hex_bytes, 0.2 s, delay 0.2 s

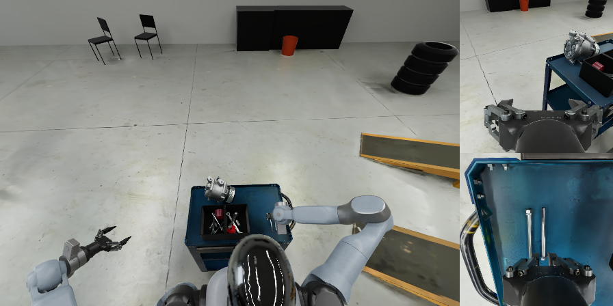R 247 1138 499, -1 93 38, -100 0 -4, 17. L -523 929 336, 38 59 72, 89 -1 -46, 103. Camera 1158, 0 74 68, 100 1 0

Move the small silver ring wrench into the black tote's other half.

7AF7FE74E7FB7FC80AD3583B8958727FB7CE877000
